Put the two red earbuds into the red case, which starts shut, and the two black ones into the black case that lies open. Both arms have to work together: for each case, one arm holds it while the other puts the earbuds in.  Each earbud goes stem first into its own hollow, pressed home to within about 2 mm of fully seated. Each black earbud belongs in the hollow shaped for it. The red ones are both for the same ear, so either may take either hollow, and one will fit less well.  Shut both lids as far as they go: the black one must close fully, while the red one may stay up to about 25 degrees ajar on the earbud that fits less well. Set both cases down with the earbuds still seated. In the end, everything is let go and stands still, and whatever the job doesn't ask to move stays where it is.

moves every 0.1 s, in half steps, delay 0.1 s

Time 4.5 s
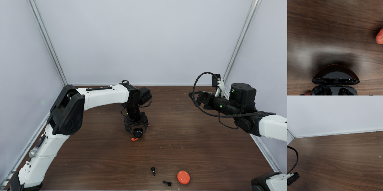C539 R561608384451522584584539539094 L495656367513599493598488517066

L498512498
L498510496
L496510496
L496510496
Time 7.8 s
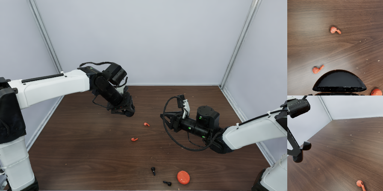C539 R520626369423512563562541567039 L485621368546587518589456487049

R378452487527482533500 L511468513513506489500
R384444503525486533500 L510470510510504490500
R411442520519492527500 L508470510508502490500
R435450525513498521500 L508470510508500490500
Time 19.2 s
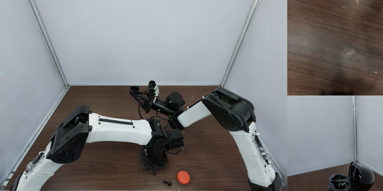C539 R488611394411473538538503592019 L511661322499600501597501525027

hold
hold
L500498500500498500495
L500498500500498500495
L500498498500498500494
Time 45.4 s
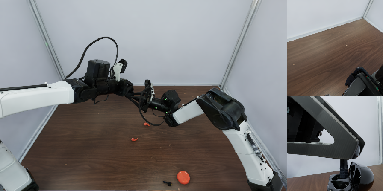C539 R481612391405472517515507599020 L487600389562539568578481440015

R504498504 L502502496
R504498504 L502502496
R502498504
R502498504
hold
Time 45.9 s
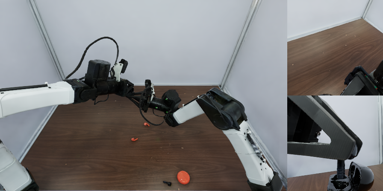C539 R481612391405472516515507599020 L487600389563539567577481440015

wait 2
R500498502 L500504500
R502498504 L500506500
R502498504 L500508502498502502500
R502498504 L502512502
R502496504 L502518502
L502522504496502504500
L502528504496500504500
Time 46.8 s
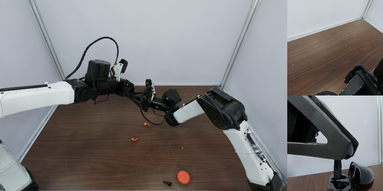C539 R482612392405472516515507599020 L487600389562539568577481440015

L502530506494500506500
L502530506496500506500
L504530506494502504500
L504530506494502506500
L504530504494502504500
L504530506496500506500
L502530506496500506500
L502530506496500506500
L502522504
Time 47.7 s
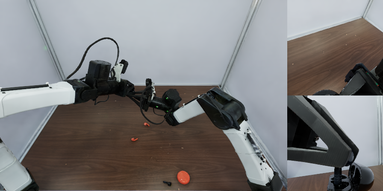C539 R482611392405472516515507599020 L487602389562540567578481440015

L500512502
L500506500
L500504500
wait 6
R502500502 L498500500
R506500506 L498498502
R508500508500502500490
R510500510
R511500513 L498496500500500500500
R513500515500504500490 L498496502
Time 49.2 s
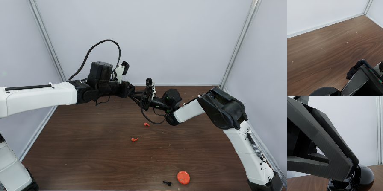C539 R482611392405472517515507599020 L488604390562542567578481440015

R513500515 L498496500
R509500512 L498494500
R508502508 L498492500
R508500508 L500492500
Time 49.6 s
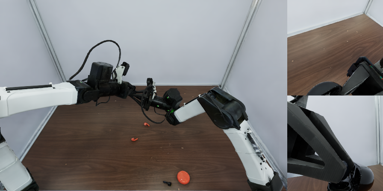C539 R483611393406472517516507599020 L488604390562542566578481440015

R508500510 L500496500
R508502510 L502496500
R508500508 L502500500
R508500508 L504502498
R508500508 L506504498498500500500
R506500508 L508508498
R502500502 L506512498
R498500498 L506516500498500502500
R496500496 L502516500
R496502496 L502514498
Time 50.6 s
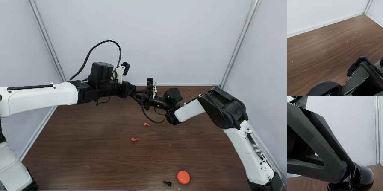C539 R484611394406472517516507598020 L488605390562542566578481440015

R496500496 L502510498
R496500496 L500508498
R496500496 L500508498
R496500496 L500508498
R496500496 L500508498
R496502496 L500508498
R496500496 L500506498
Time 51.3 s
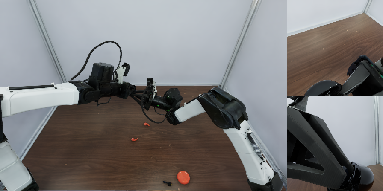C539 R484611394406472518516507598020 L488605390562543566578481440015

R498502496 L500506498
R498500496 L500504496
R498500496 L500504498
R498498496 L500502498
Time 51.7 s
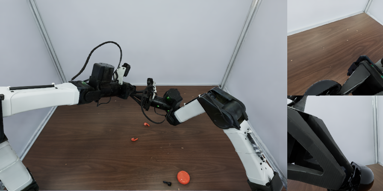C539 R484612394406472519517508598020 L488606390561543566578481440015

R500498496
hold
hold
R500496498
R498496498
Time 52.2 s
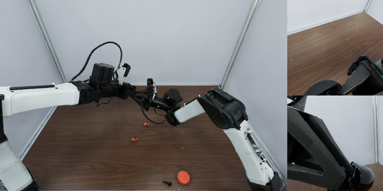C539 R484612394406472519517508598020 L488606390561543566578481440015

R498496498
R498496498 L500500498498500500514
R500496500
R500496500
R500494498 L498498502500500500494
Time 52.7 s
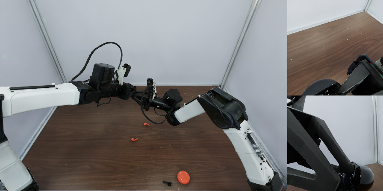C539 R484612394406472519518508598020 L488606390561544566578481440028

R500494498 L498496504500500498495
R500496498 L498496502500500498494
R500494498 L498496502500500498495
R500494498 L500496500500500498495
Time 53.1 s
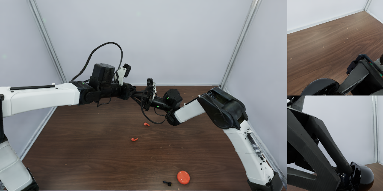C539 R484612394406472519518508598020 L489607389561544566578481440023

R500494498
R500494498
R498494498
R498494498
R500494498 L496492500
R500494498 L492484496
R500494498 L487478483502502502500
R500494498 L483472471502506506500
R500496498 L496488444501518516507
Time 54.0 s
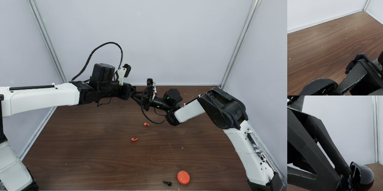C539 R483612394406472519517508598020 L489606389562544565577481439019

L510508420501530528507
R502508506 L531538397500546540506
R502512508 L549562378500558548500
R502512510 L564586359496568554500
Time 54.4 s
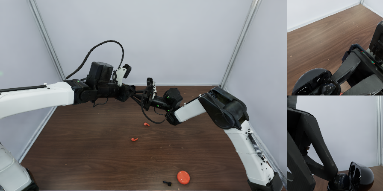C539 R483610392405472516515506599020 L488605382563549561573489433026

R502510510 L564598357493570558500
R502510508 L556594374498566556500
R502512508 L553586384500564554500
R500510506 L555574384502564552500
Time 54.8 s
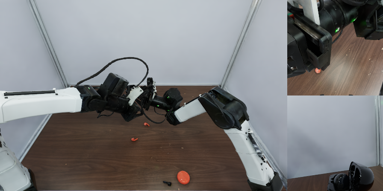C539 R483610393406471518516507598020 L497619361563568538550502413026

R500512504 L555568382502566550500
R500512504 L553570384502564550500
R498512502 L549576384502564552500
R498510502 L543578386502562554500
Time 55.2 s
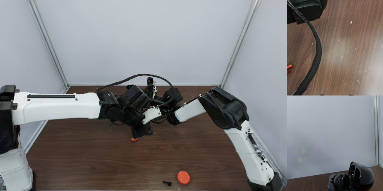C539 R483610393406471518517507598020 L506630343554582519520510403026

R498510502 L541578388502562554500
R498510500 L535576389502562554500
R498512500 L531576391502562556500
R498512500 L525574393502560556500
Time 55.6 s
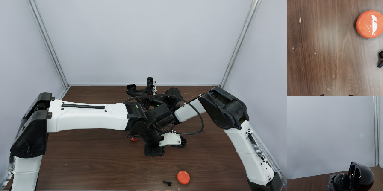C539 R483610393406471518517507598020 L516641327538593505488510401026

R498508500 L521572397502558556500
L502558416500548548500
L487544437500540542500
L469524467501526532500
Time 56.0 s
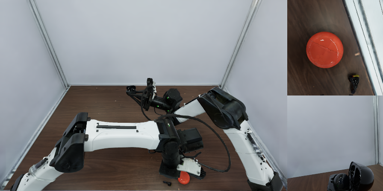C539 R483611394406472518517507598020 L525650312519598498462506408026

L469506487501516522500
L468502499501510516500
L476500499501508512500
L482498499500506508500
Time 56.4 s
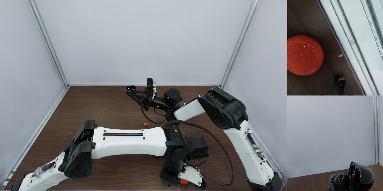C539 R483611394406472518517507598020 L523652309511599497455502411026

L486498499500506506500
L490500500500504506500
L494500500
hold
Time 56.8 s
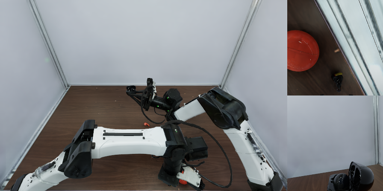C539 R483611394406472518517507598020 L521652309509600497454501411026

L496506500
L496508500
L498506500
L498506500
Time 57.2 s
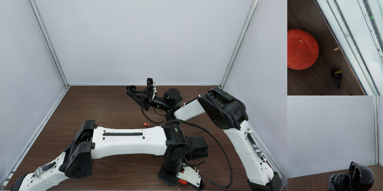C539 R483611394406472518517507598020 L521651309508600497453501412026

L500506500
L500506500
L500504500
hold
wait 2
